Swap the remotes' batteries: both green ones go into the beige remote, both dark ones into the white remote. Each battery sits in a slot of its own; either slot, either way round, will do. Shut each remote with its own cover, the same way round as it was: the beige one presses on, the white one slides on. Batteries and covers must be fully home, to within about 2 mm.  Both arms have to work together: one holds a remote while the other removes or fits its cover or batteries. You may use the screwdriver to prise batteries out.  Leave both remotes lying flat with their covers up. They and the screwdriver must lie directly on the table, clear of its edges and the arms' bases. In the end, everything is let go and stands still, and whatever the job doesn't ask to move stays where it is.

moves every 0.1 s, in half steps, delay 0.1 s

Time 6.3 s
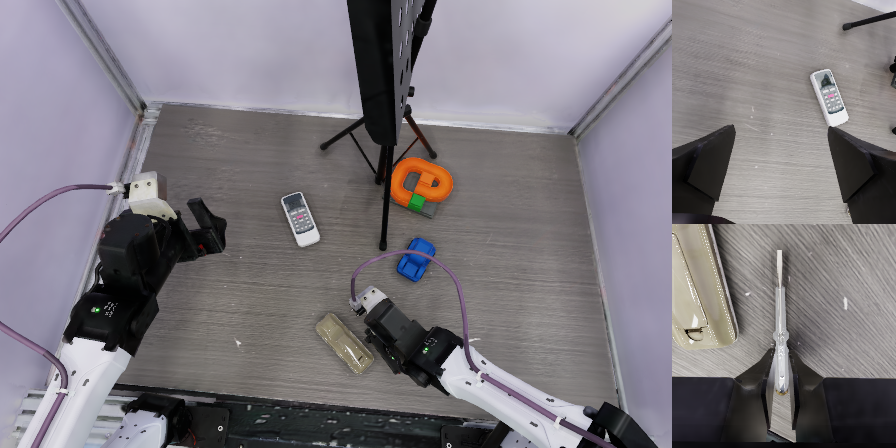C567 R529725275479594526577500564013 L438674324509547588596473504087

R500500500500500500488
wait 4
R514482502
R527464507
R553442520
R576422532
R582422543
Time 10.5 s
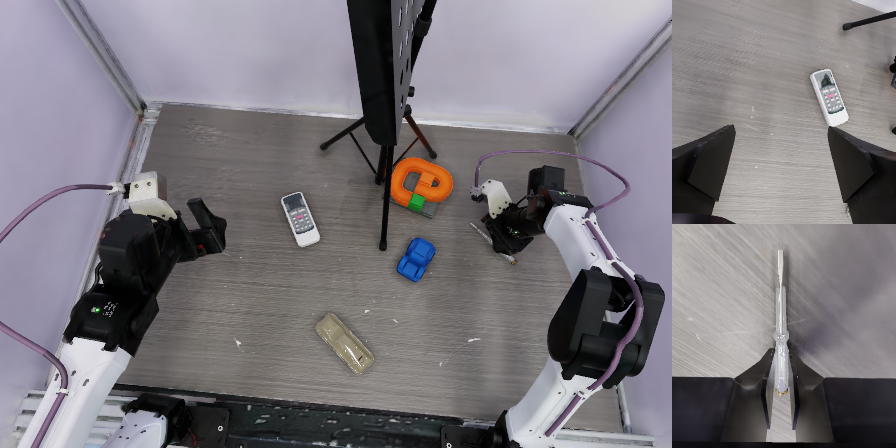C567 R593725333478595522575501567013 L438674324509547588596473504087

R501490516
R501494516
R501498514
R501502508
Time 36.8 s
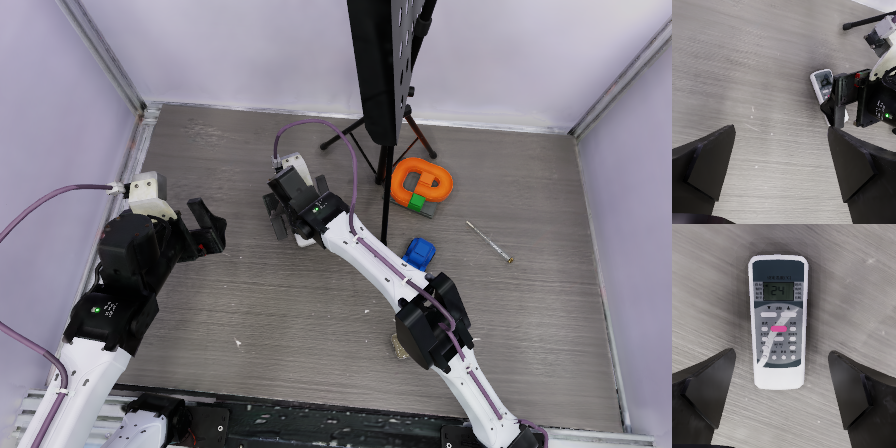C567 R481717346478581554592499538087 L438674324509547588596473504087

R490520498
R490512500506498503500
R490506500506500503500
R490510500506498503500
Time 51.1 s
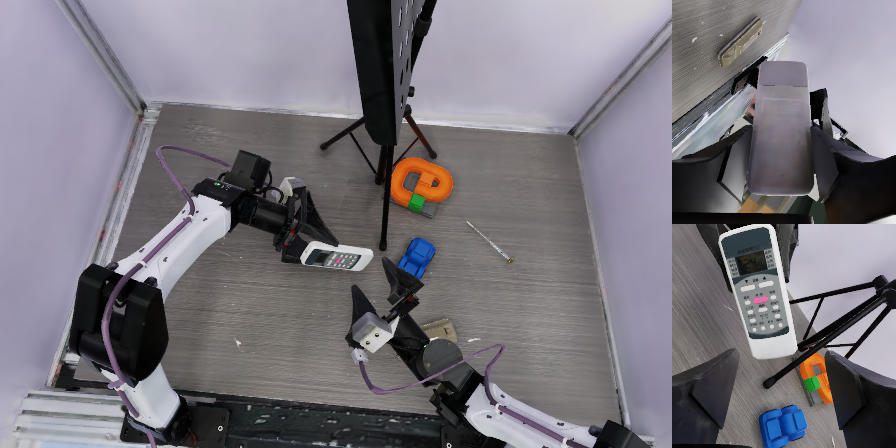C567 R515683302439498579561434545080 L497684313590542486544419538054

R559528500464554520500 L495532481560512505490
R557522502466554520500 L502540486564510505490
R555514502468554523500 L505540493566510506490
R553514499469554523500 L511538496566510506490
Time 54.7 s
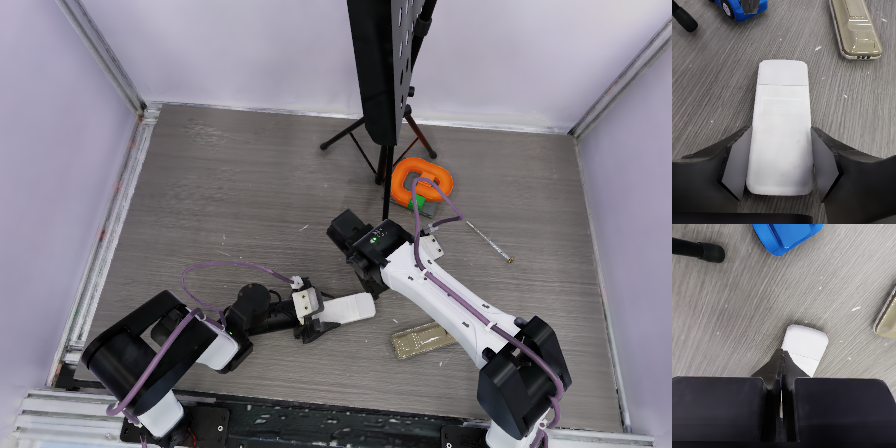C567 R521708307526594522546508412000 L501721294594525523525493403054

R501520470486502489500 L501516518508490503490
R503520472488500488500 L499516518508490503490
R507520471488500488500 L499518518508490503490
R509522471488500486500 L499518516507490505490
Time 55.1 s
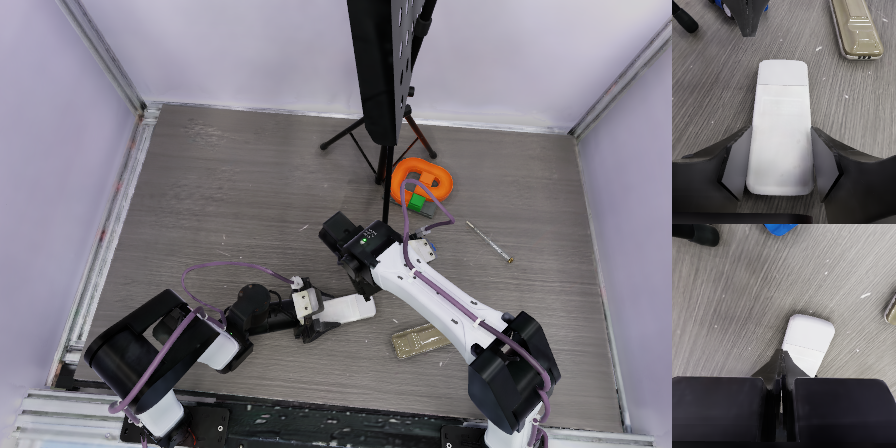C567 R517710306525595520545507411000 L501721295594525523525494403054

R507522473488500486500 L499520516505490505490
R510520475490500486500 L499520516505490505490
R514516476490500486500 L497520516505490505490
R521512475490500486500 L497520516505490505490
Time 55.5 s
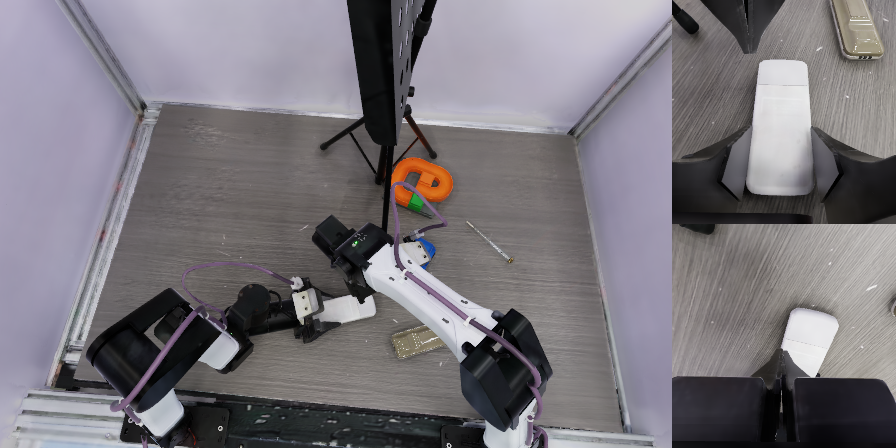C567 R515712305525595520545506411000 L502722295594524523525494403054

R524510478490500486500 L497520516505490505490
R524510478490500486500 L497520516505490505490
R524510478490498486500 L498518514503490507490
R524510480490498488500 L496518511499490506490
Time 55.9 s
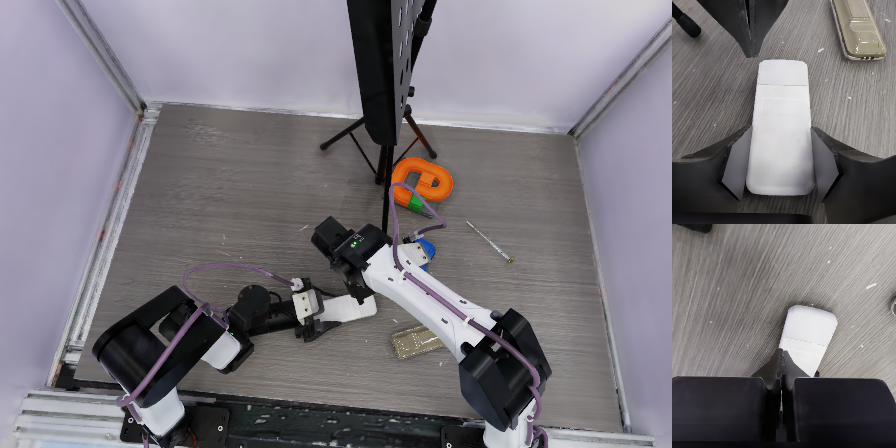C567 R515712305526595519544506411000 L502722295594523524525497403054

R519508483492498490500 L494518509497492508490
R516504489495498493500 L493518507497494508490
R511502494497498493500 L493518505495496507490
R507502497 L493518503495496507490
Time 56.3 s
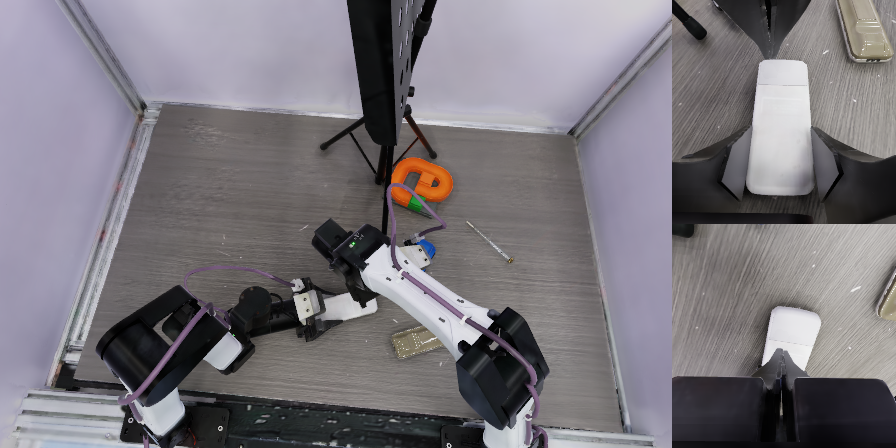C567 R517713303529594515545501410000 L502722296594523526527498404054

R506502499 L494518501495498505490
R502502502 L492518499495498505490
L492518497495498505490
L493516495495498505490
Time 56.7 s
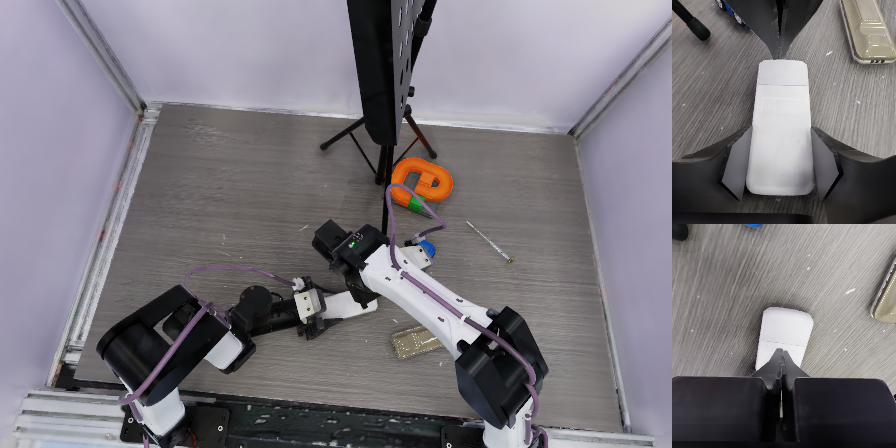C567 R518713302531594515545499411000 L502722297594523527528499404054

L492516497495498505490
L492516497495498505490
L492514497495498505490
L494512497495498505490
L494512497495498503490
L494512497495498503490
L494512497495498503490
L494512497495498503490
L494512497495498503490
L494512497495498503490
L494512497495498503490
L494512497495498505490
L494512497495498505490
R500512500500502502500 L494512497495498505490
R499524496 L494512497495498505490
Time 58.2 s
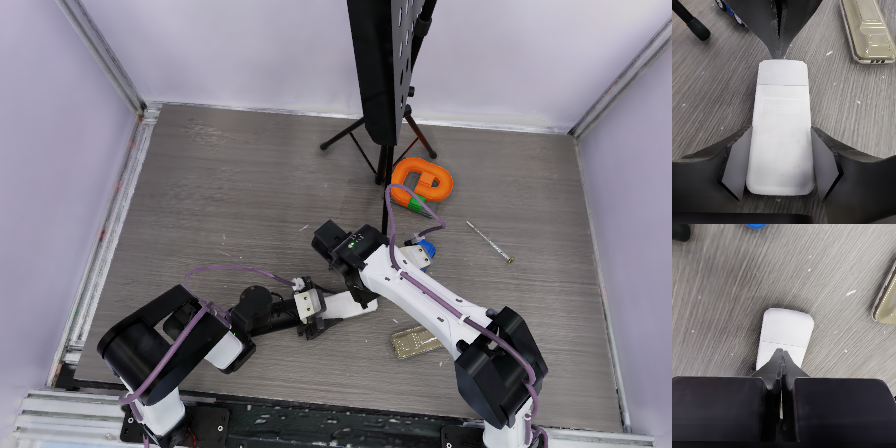C567 R518713303531594515545500411000 L502722297594522527528499404054

R499536492500504500500 L494512497495498505490
R502544488498506500500 L494512497495498505490
R501538492500506500500 L494512497495498505490
R501528494500506502500 L494512497495498505490
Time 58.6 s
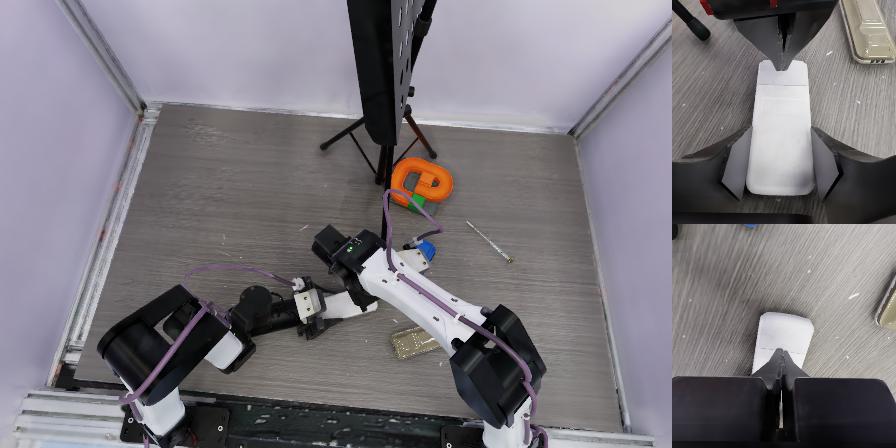C567 R518717302531594515545499411000 L502722297594522527528499404054

R501520496502506502500 L494512497495498505490
R501518496502506502500 L494512497495498503490
R503518494500506502500 L494512497495498505490
R503518494500506502500 L494512497495498503490
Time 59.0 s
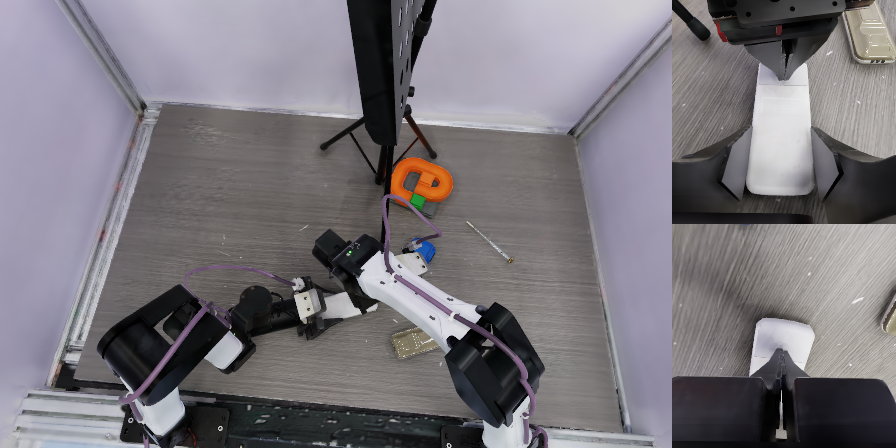C567 R518720301531594515545499411000 L502722297594522527528499404054

R503520494500506502500 L494512497495498503490
R505524493500506502500 L494512497495498505490
R503522492500506502500 L494512497495498503490
R505522493500506502500 L494512497495500505490
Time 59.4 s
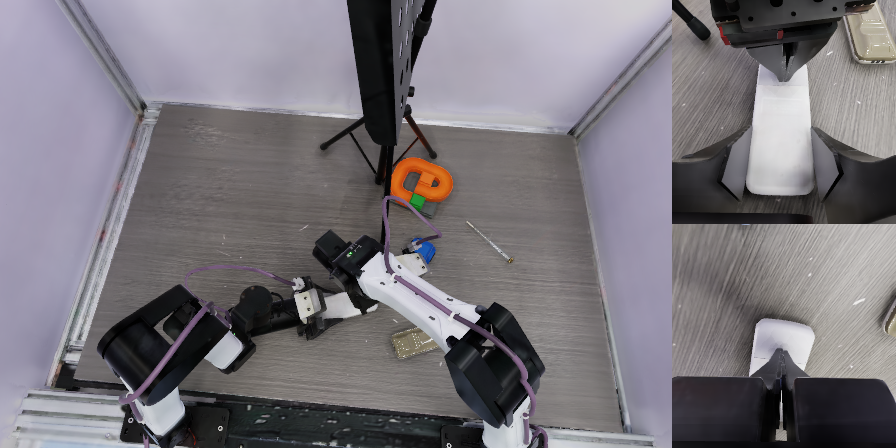C567 R518721301531594516545500411000 L502722297594522527528499404054

R511522496498508500500 L494512497495498505490
R519522497498508500500 L494512497495500503490
R523522498498508500500 L495512495495500505490
R527522499498508500500 L494512497495498503490
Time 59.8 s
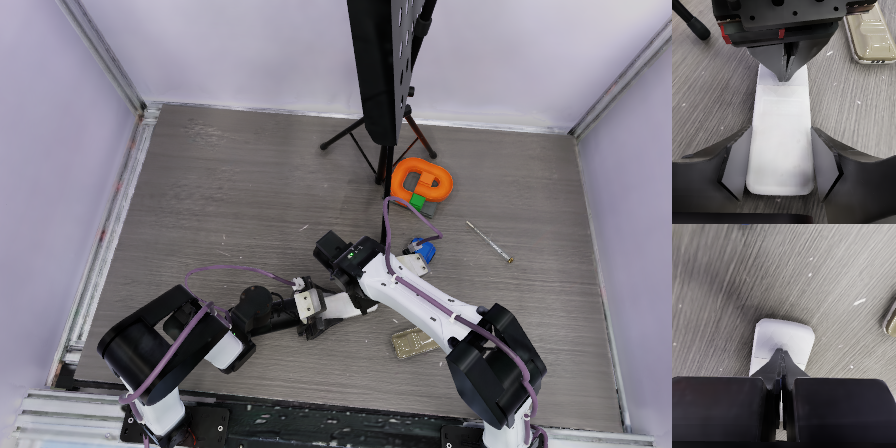C567 R518721301530594516545501411000 L502722297594522527528499404054

R527522499496506499500 L495512495495500505490
R533522500496506497500 L495512495
R533520500496506497500 L494512497495500503490
R535518500494506497500 L495512495495500503490
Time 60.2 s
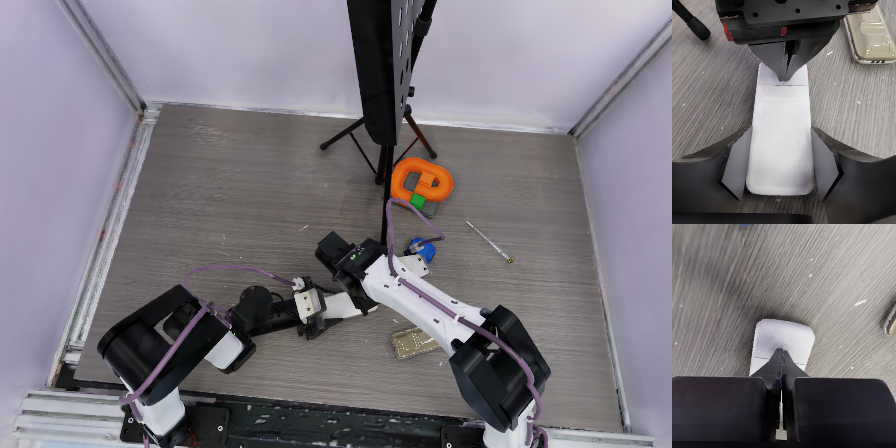C567 R518721301529594517545502411000 L502722297594522527528499404054

R534516502494506497500 L495512495495500503490
R534514502495506495500 L495512493
R536514502495506495500 L495512493495500505490
R538512505497508493500 L495512495495500505490
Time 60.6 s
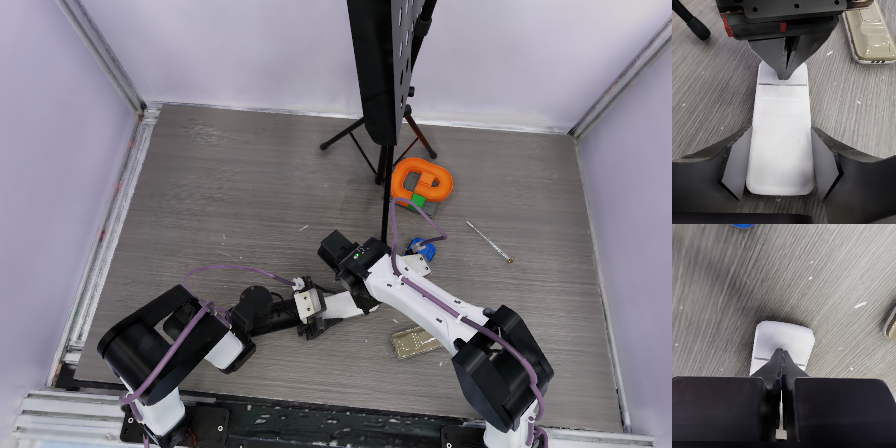C567 R518721302528595517545502411000 L502722297594522527528499404054

R538512505497508493500 L495512495495500505490
R538512503497508493500 L495512495495500503490
R538512503497508493500 L495512495495500505490
R536512502497506491500 L495512495
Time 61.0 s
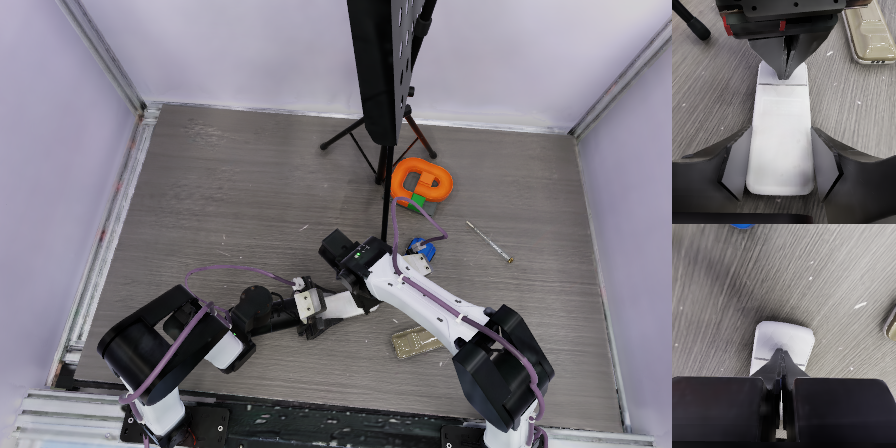C567 R518721302527595516545502411000 L503722297594522527528499404054

R536512502497506491500 L495512495495500503490
R536512502497506491500 L495512495495500505490
R536512502497508491500 L495512495
R534512502499506492500 L495512493495500503490
R529512499499506492500 L495512495
R525512498499504494500 L495512495495500505490
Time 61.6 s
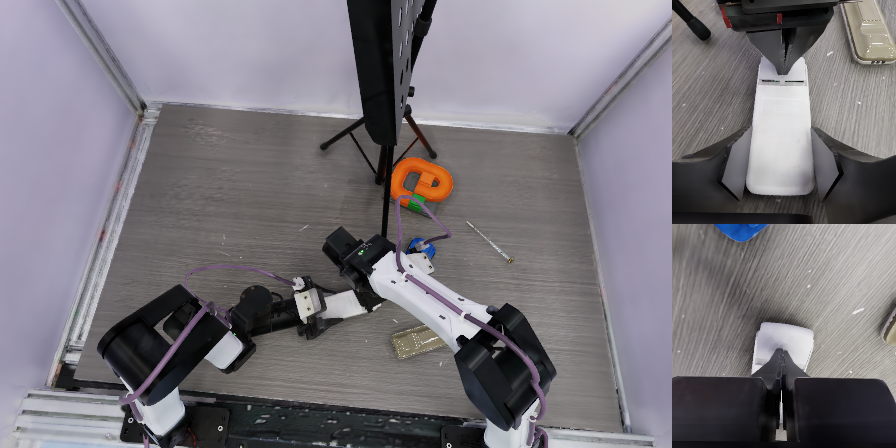C567 R520721302527595516544502410000 L503722297594522527528499404054

R525510498497504491500 L495512495
R525510498497504491500 L495512493
R525510498497504491500 L495512495
R525510498497504491500 L495512495
R525510498497504491500 L495512495
R525510498497504491500 L495512495
R525510498497504491500 L495512495
R523510498497504491500 L493512495
R523510498497504491500 L493512495
R509502497499502496500 L493512495
R494494497500500502500 L495512495
R494484497 L495512495
R496476497 L495512495
R496476497 L495512495
R496476497 L495512495
R504476499496508511540 L493512495
R510474500490514521540 L493512495
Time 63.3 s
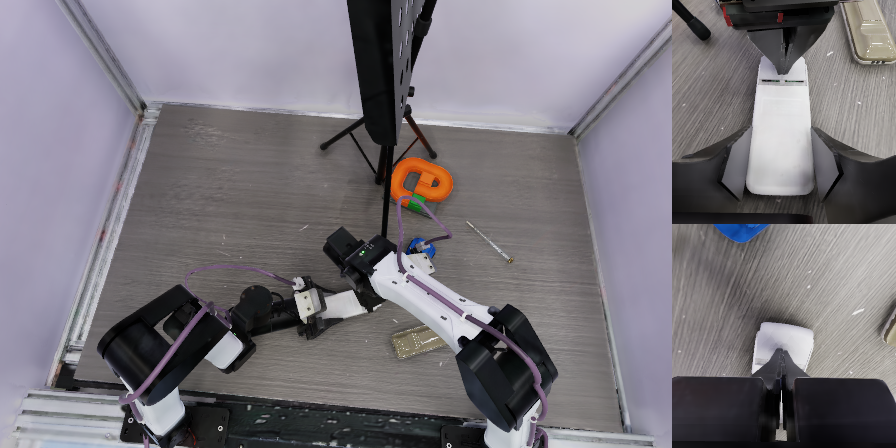C567 R520721302527595516544502410003 L503722297594523527528499404054

R510474500490514523540 L493512495
R505474495487516530540 L495512495
R495474493489514537539 L495512493495500503490
R487472494491512537527 L495512493495500503490
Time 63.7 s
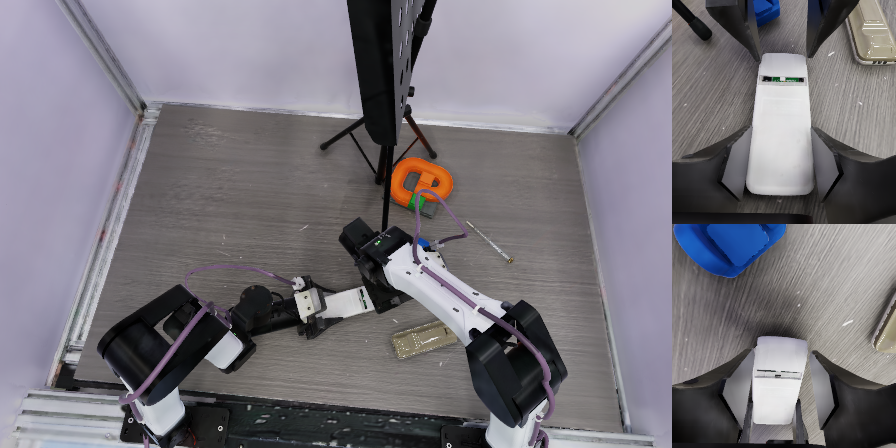C567 R525721303524597508536499407064 L503722297593522528529499404054

R485472495491514541500 L495512493495500503490
R480470498492514543500 L493512493
R478472498493512541500 L495512493
R476472498496506534500 L495512493
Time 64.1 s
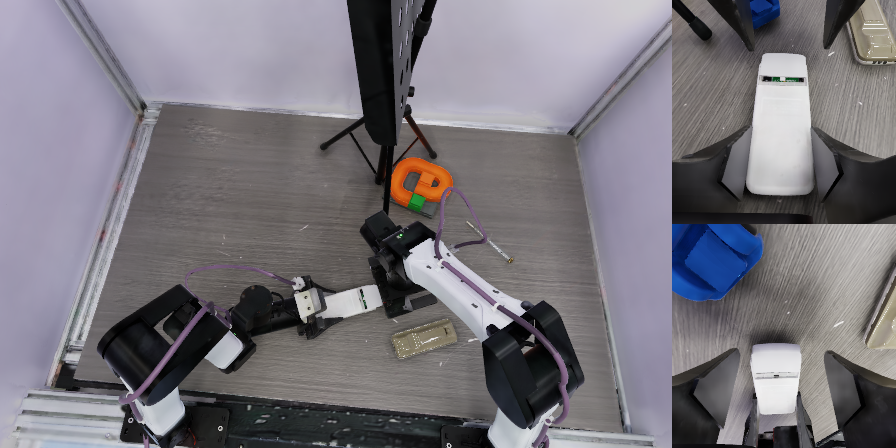C567 R528720303513599500528497404079 L503722297593523528529499404054

R467470500501502527500 L497510495
R465472500504498523500 L497508495
R467472500505498519500 L497508495
R469474501505498517500 L497510495
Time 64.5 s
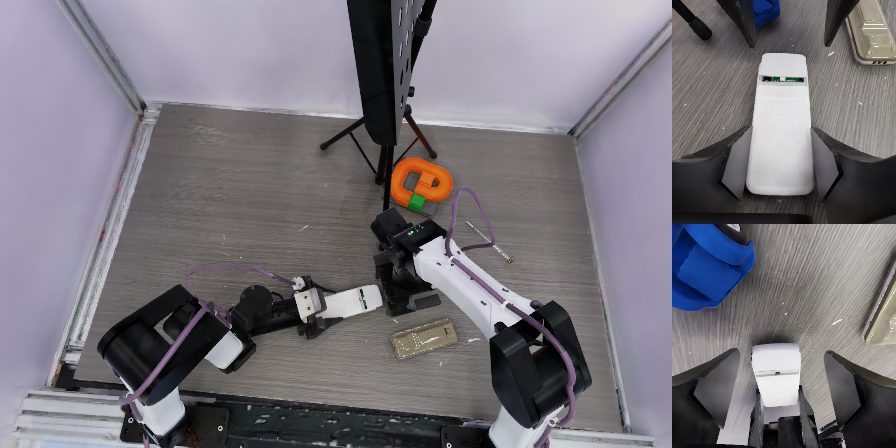C567 R528720303507600498525496403079 L503722297593523528529499404054

R473476501505498515500 L496508497
R484484501504498511500 L496508497
R490494500 L497508495
R496502497 L497510495
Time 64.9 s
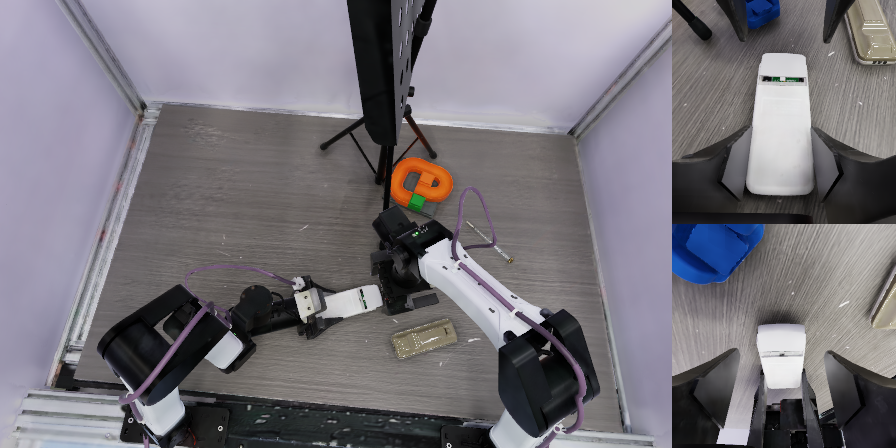C567 R526716303500600500525500403079 L503722297593523528529499404054

R500506498 L497508495
R502506498 L496510497
R502504498 L497510495
L497508495
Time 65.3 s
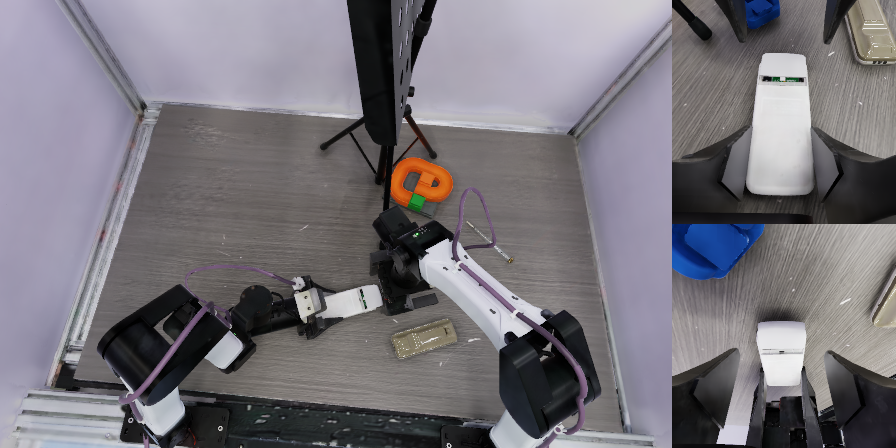C567 R525716303499600500526501403079 L503722297593523528529499404054

R502504500 L497508495
L497508495
L497508495
L497508495
L496510497
R504512501498500498485 L498506498
R506522501498500498485 L500502500500500500490
R506530501498500498488
R508536501
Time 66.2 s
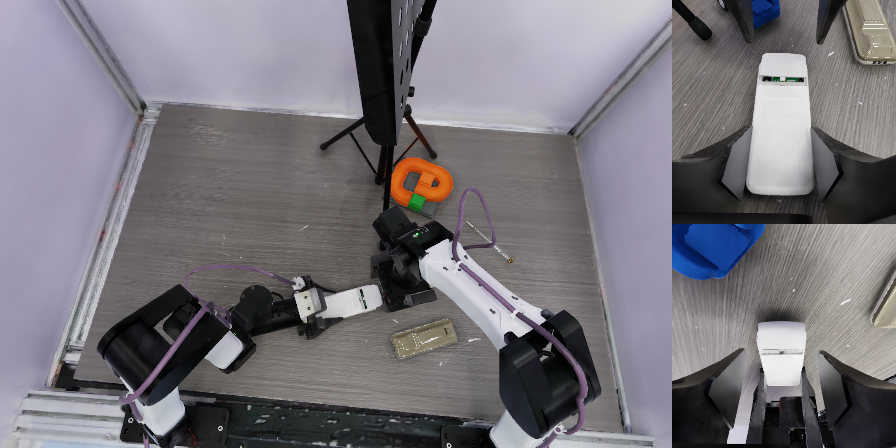C567 R525717303499600501526501403065 L503722297593523528529499404054

R508536503
R507534505
R505532505
R505530505
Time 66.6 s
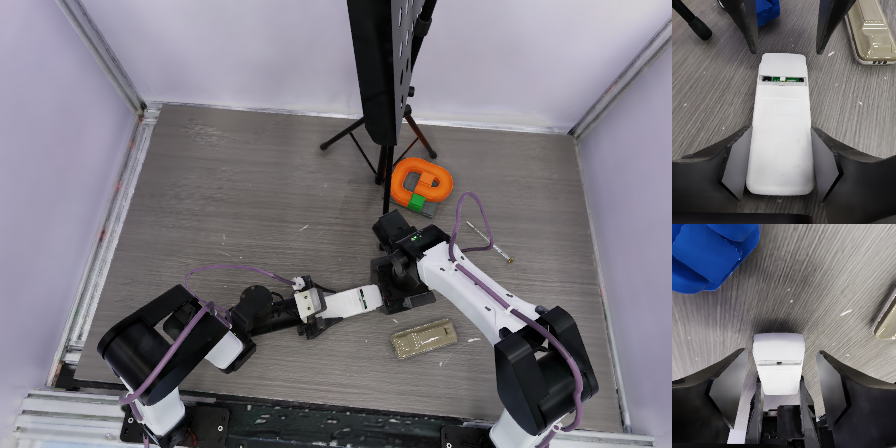C567 R525720303499600500527500404065 L503722297593523528529499404054

R506532503
R506526503
R506520503
R505516505
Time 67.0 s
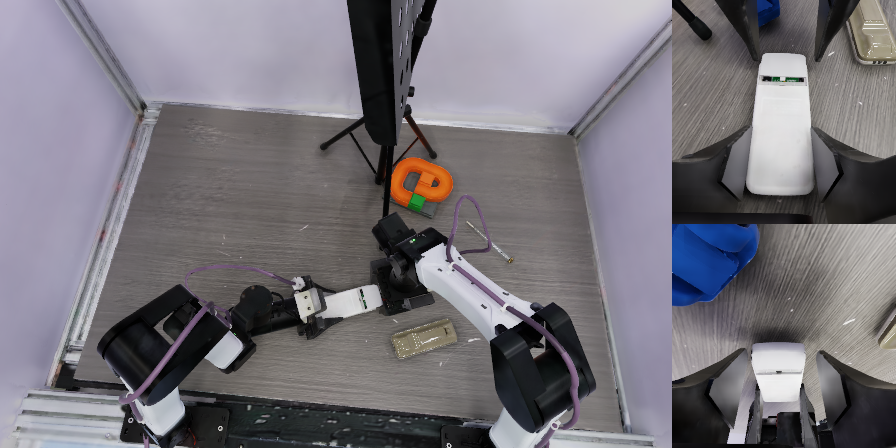C567 R525723303499600500527501404065 L503722297593523528529499404054

R505514505
R506514503498502498460
R506512501498502498460
R506510501498502498460
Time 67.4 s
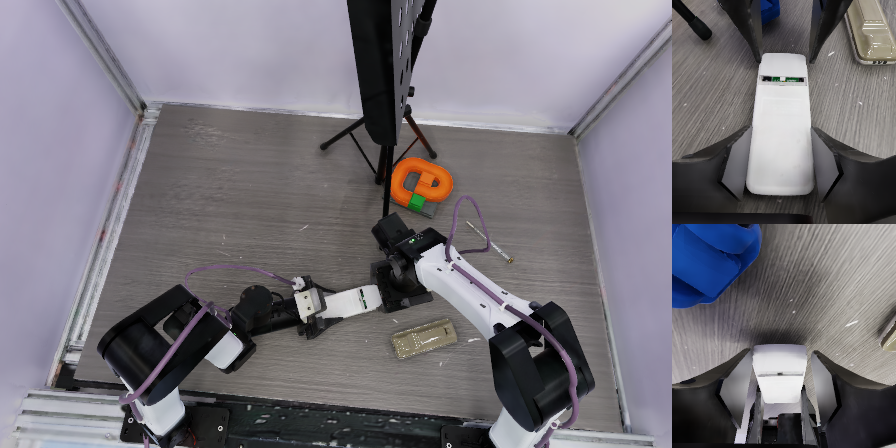C567 R525723303499600501527501404050 L503722297593523528529499404054

R504510499498502498460
R503510496498502498460
R503508496498502498460
R503508496
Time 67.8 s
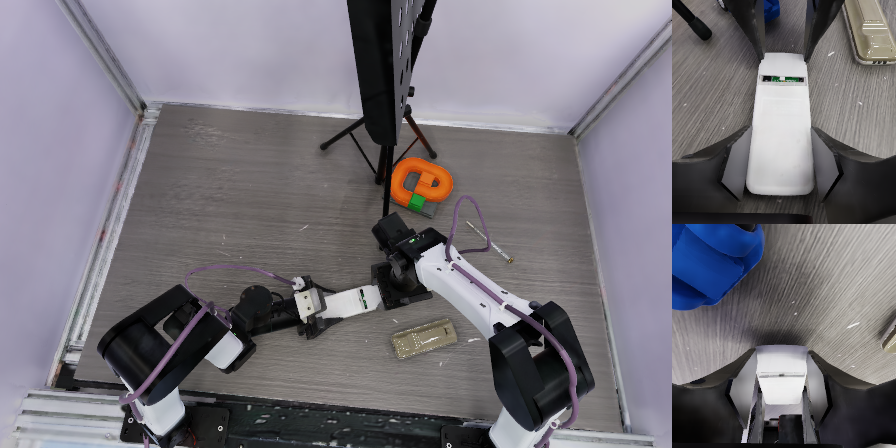C567 R525723303499600501527501404046 L503722297593522528529499404054

R504508499
R504508499
R504508499
R503508496
R503508496
R503508496
R505508497
R504508499
R504508499
R503508496
R503508496
R503508496
R504504499498500500490
R504498501500500500490
R506498501
R510496502
R512492502
R512488502
R514484502
R514480502
R514476502
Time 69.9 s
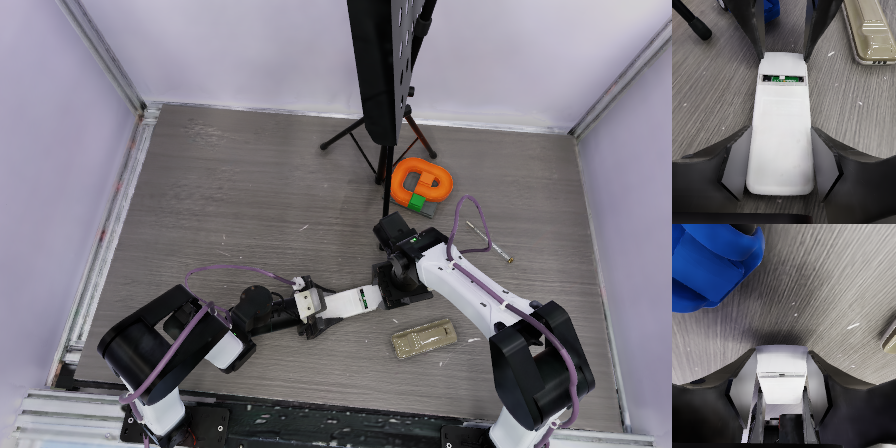C567 R526723303498600501526501404046 L503722297593522528529499404054

R514472502 L498502498
R527452499
R538434493
R565426499
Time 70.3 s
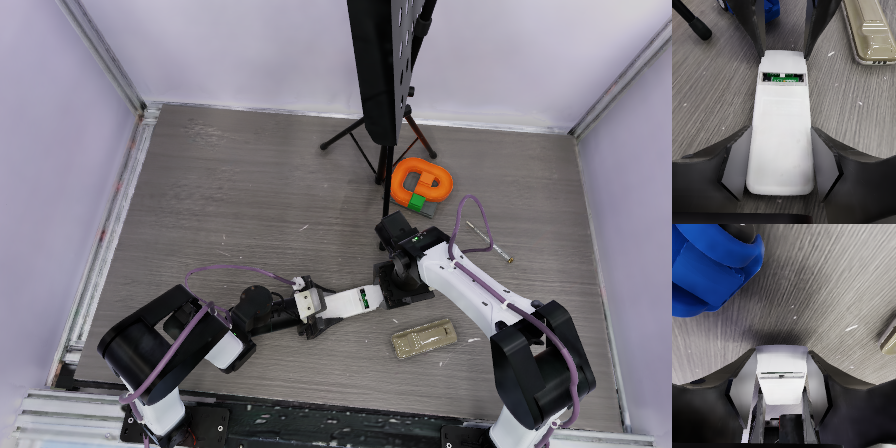C567 R527723304499600500526500403046 L503722297593522528529499404054

R583420503502496500490
R588422506502492500490
R591434514506490503490 L500500500500500500526
R586444519506488503490 L500496502500500500526
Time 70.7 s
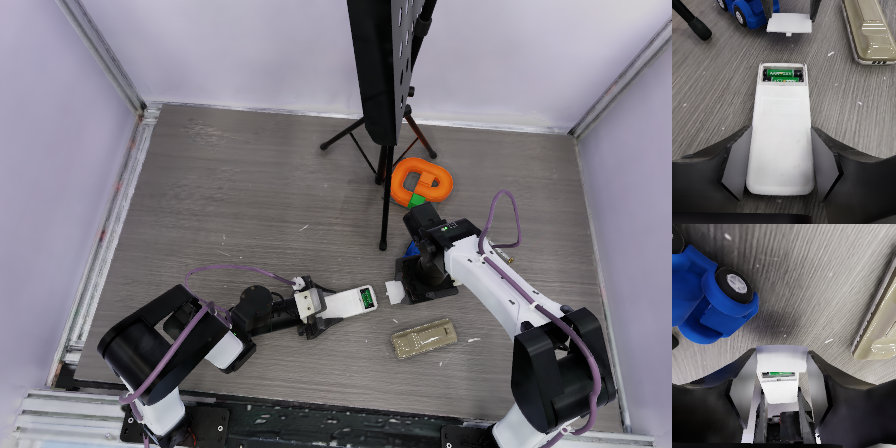C567 R539719305500600497523497403046 L503722297593522528529499404055

R585448525508486503490 L500494502500500500524
R584454529509486504490 L505482509
R583458535511486504490 L505482509
R582464543511486504490 L505482509
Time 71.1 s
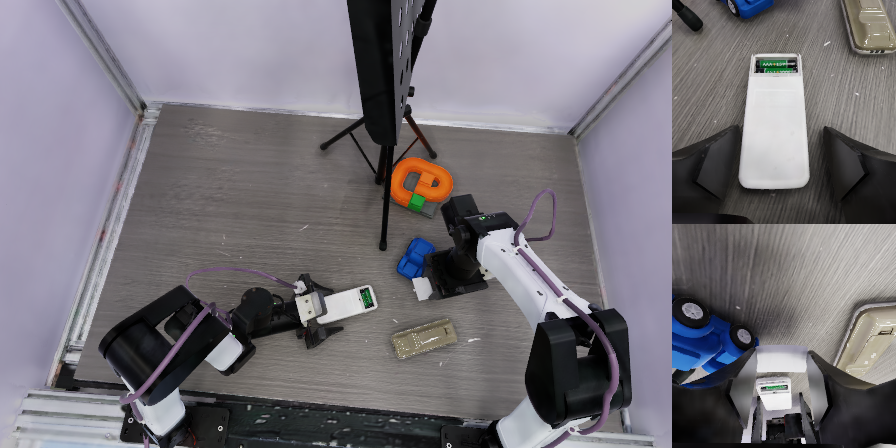C567 R554718307500600495524495403046 L502724296593525526528499404079

R579472549512486502490 L505482509
R578486552510486502490 L505482509
R571494547508486501490 L505482509
R566500552510486502490 L505466509
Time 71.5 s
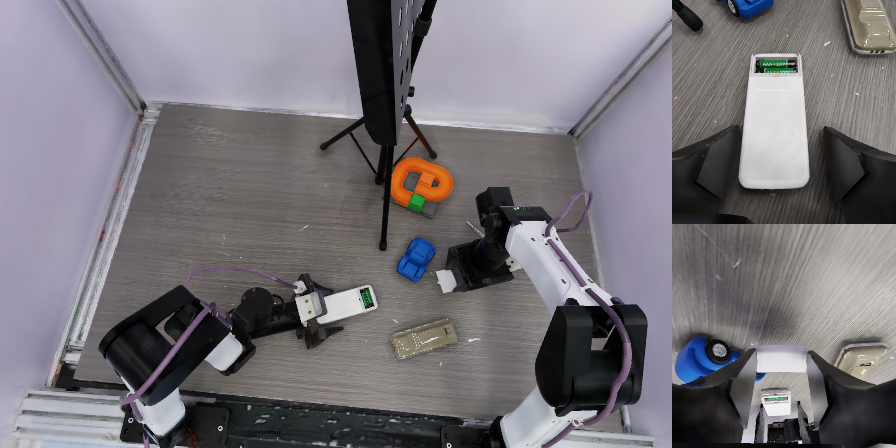C567 R567720311499600495526495404046 L502724296593525526528499404079

R559502557514488500490 L505454509
R543494554516488501490 L505450509501498494500
R531496552516490501490 L509436508501500492500
R522492549516492501490 L513426506504502489500
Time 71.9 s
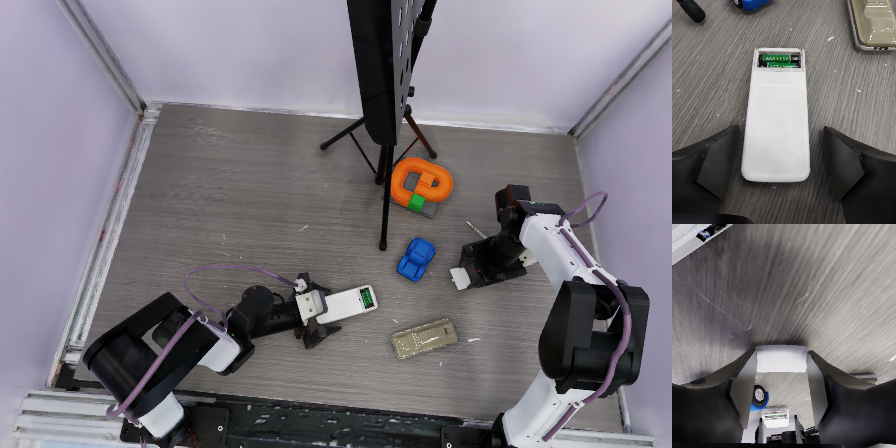C567 R575725315498600493529494404046 L500724296591530528530498405079

R516492546514494499490 L517424507507504485500
R513490541514496499490 L523416510509506481500
R513490539514498499490 L528408513514508476500
R511490539515500497490 L530402513514508476500
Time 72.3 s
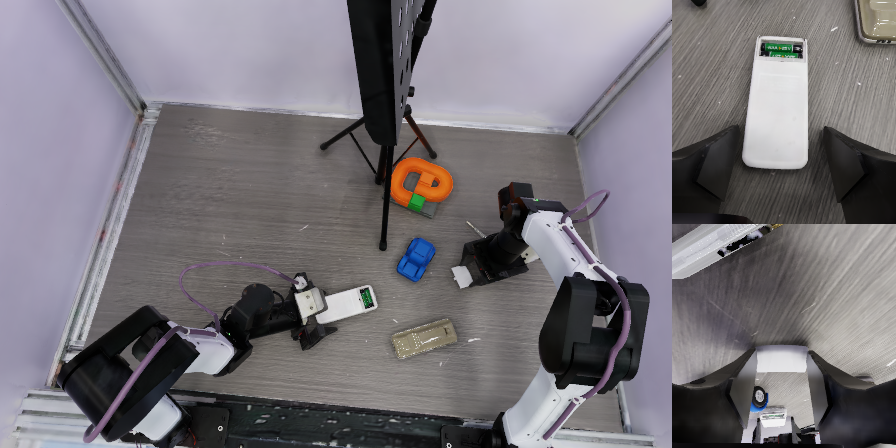C567 R576725316497600493531494405046 L498723295589536529533495406079

R511490539515500497490 L532396516517508473500
R511490539515500497490 L535396518519508471500
R511490539515500497490 L539396523522508469500
R512490535513500496490 L540396525524508468500
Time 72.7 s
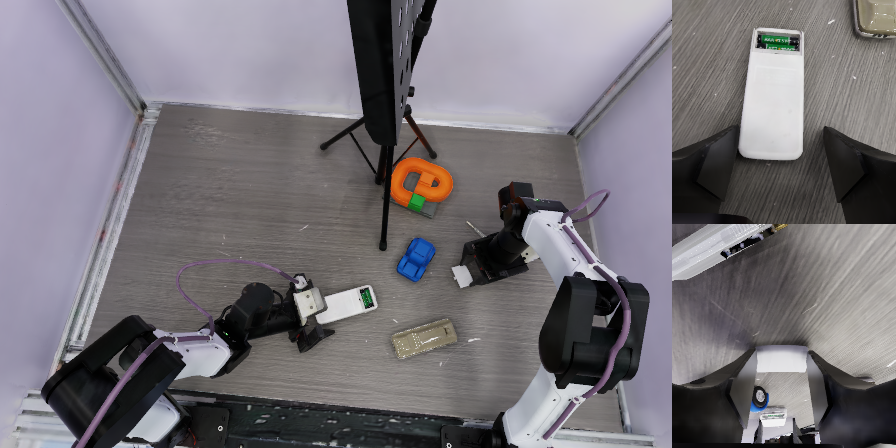C567 R576725317497600494532495405046 L497723293587540528533493406079

R510494526511500498490 L540396525524508468500
R506498513506500499490 L540396525524508468500
R500502502 L540396525524508468500
R498506498 L540400525524508468500
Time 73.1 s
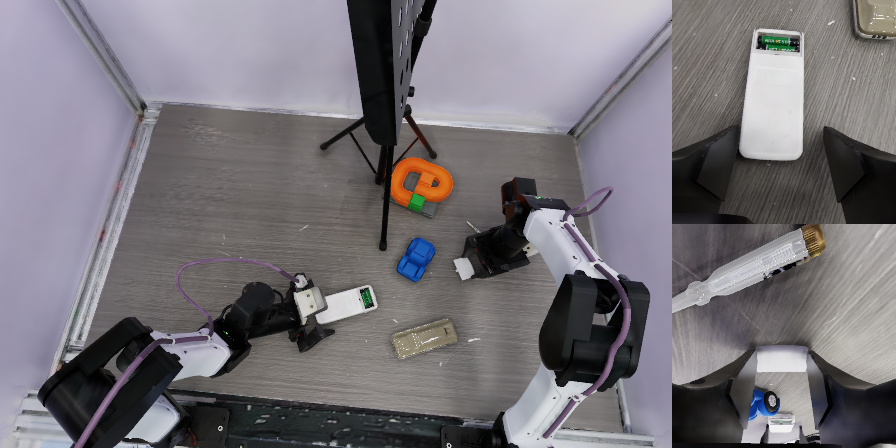C567 R578726321499600499531500405046 L497722294588539528533493406079

R498506498 L533416518521508471500
R498504498 L525440510518508477500
R498504498 L517458507515506482500
R498504498 L513466508512502488500
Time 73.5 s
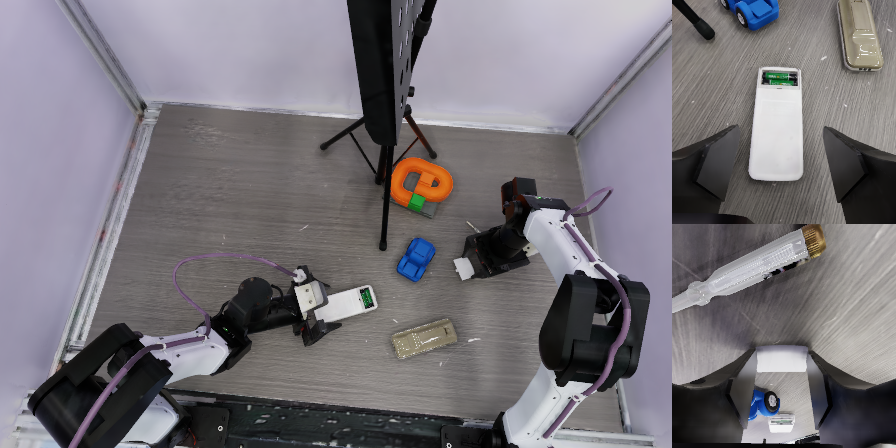C567 R578726321499600499531500405046 L501714296591530527530495405079

R498504498 L509476508510500492500
R498504498 L505484507507498495500
R498504498 L503490505507498497500
R498504498 L501494504
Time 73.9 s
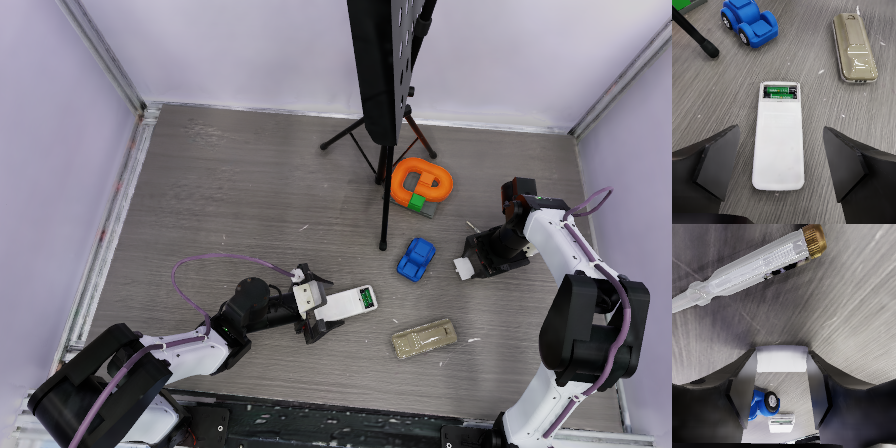C567 R578726321499600499531500405046 L502711297593525527529497404079

R498504498
R498504498 L498504502
R498504498 L498504502
R498504498 L498504502
R498504498 L496504501
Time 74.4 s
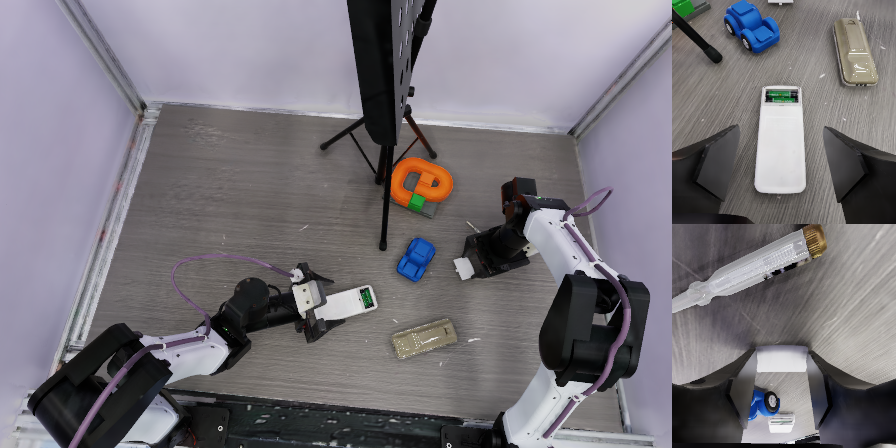C567 R578726321499600499531500405046 L502710297593524528529498404079

R498504498 L496504501
R498504498 L498504500
R498504498 L498506500
R498504498 L498506498
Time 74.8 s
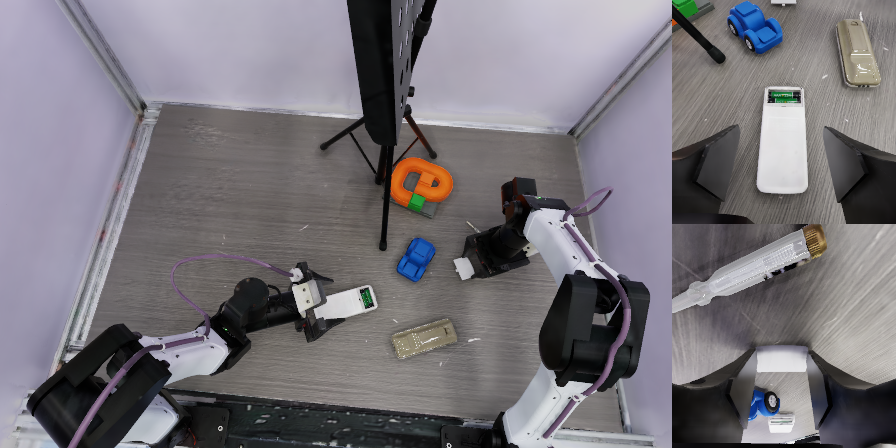C567 R578726321499600499531500405046 L502710297593524529530498405079

R498504498 L498506498
R498504498 L498506498
R498502498500500500517 L512496488
R500500498500500500517 L528486481
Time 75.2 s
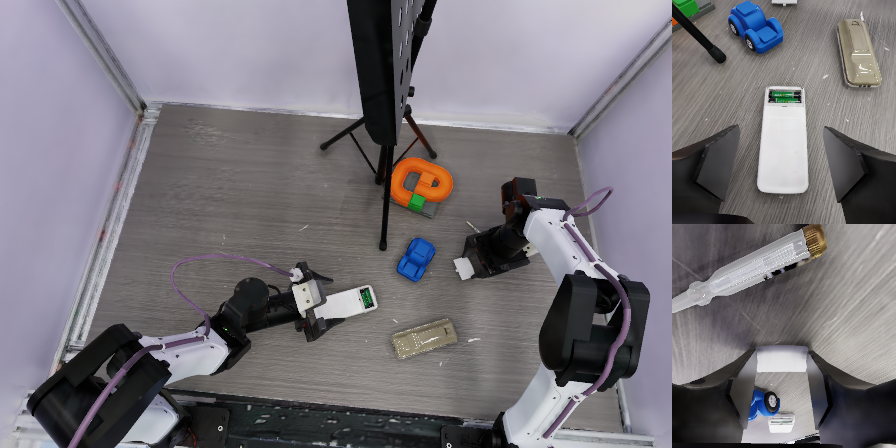C567 R578726321499600499531500405046 L502710298593524529530498405079

R500500498500500502517 L555482467498502502508
R500498488 L574482460498502500508
R500498486 L568488471498498500506
R500492486 L568498473496494499500
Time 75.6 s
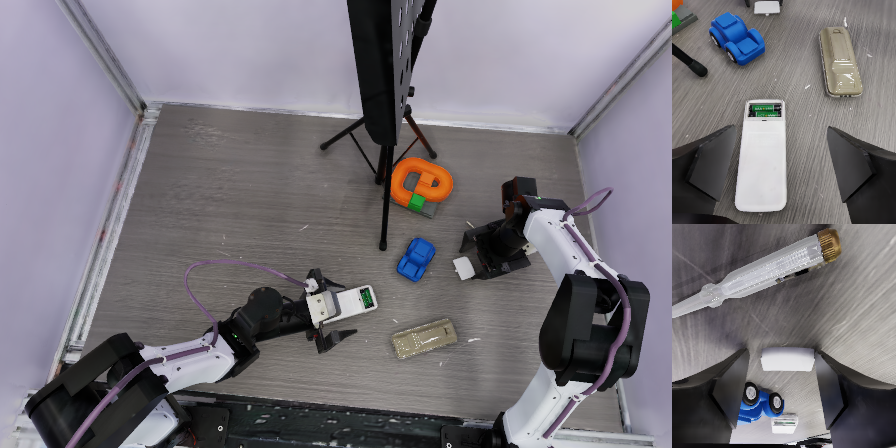C567 R578726322498600502531502405061 L510707292594524526527500404086

R500486486 L567514475493492503500
R500482486 L569518476493494503500
R500470486 L574516471494494501500
R500460486 L574514475496492499500
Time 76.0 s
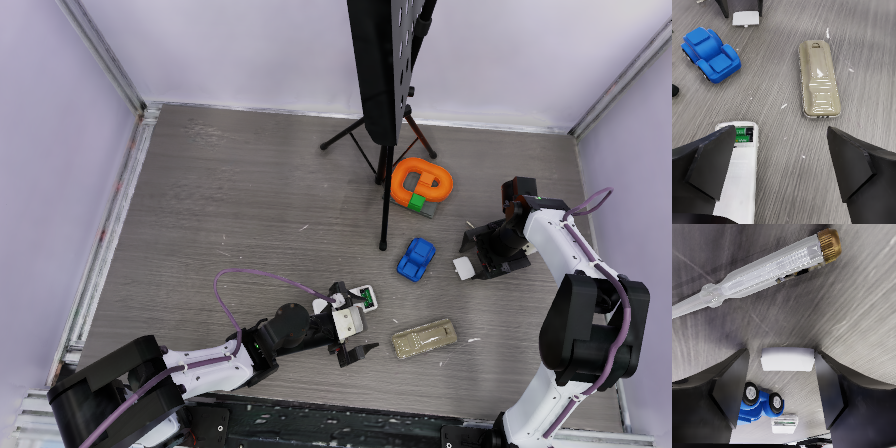C567 R578726322498600502531502405062 L520708286593525525526500403086

R500454486 L569514476496492499500
R500446488 L563514479496494497500
R499442486 L553510487497494495500
R495442481494500501500 L546508490497494493500
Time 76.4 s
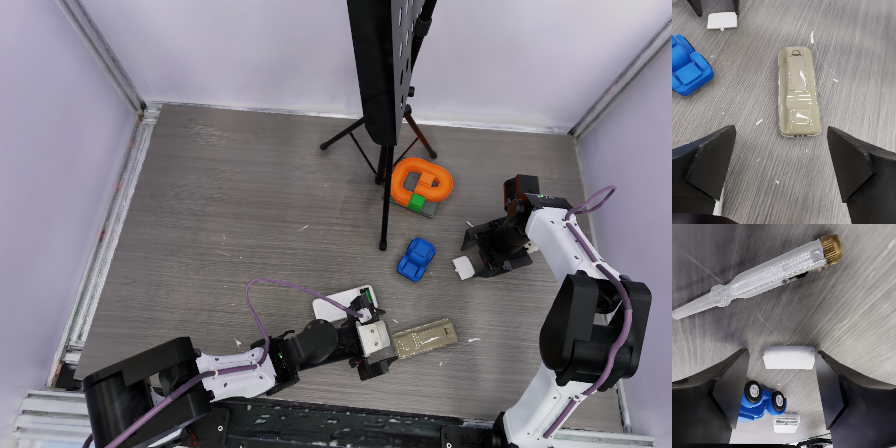C567 R578724323498600503531503405062 L529711281593528525526500403086

R496442479494500501500 L543504489497494493500
R496446477494500501500 L536498492499496494500
R495448481 L532498493499496492500
R495448483 L527500497499498492500
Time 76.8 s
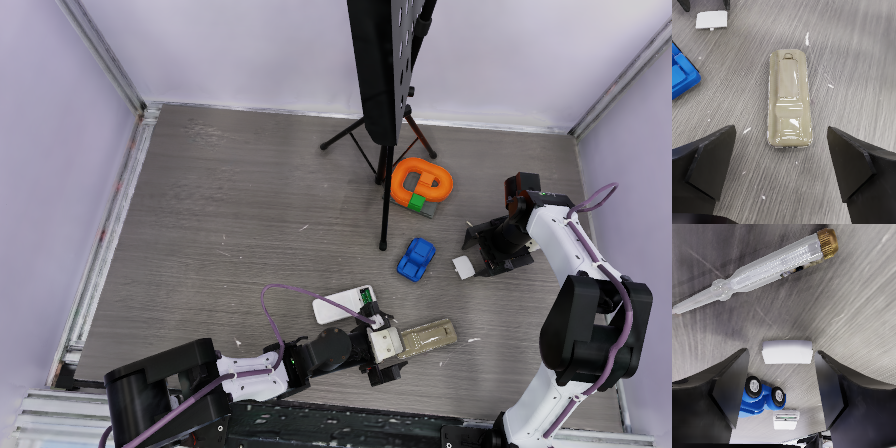C567 R578723323498600502531502405062 L533713279592529526527500404086

R497450483 L525508494497498493500
R497450483 L526510492497498493500
R497452483 L528504493497498493500
R497454485 L528500493499500492500
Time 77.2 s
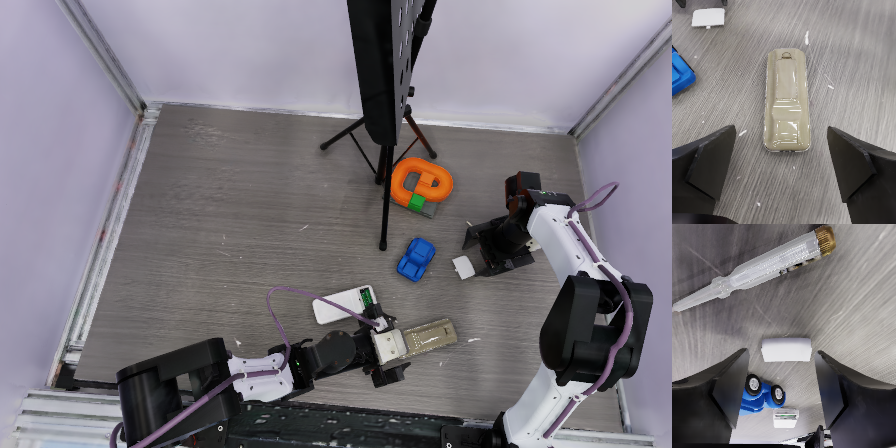C567 R578722323498600501531502405062 L535715278592529527528500404086

R495464483 L523496496499500492500
R495478481 L519494497499500492500
R497494483494500501500 L516494499497500493500
R496506487494500501500 L517494497497500493500
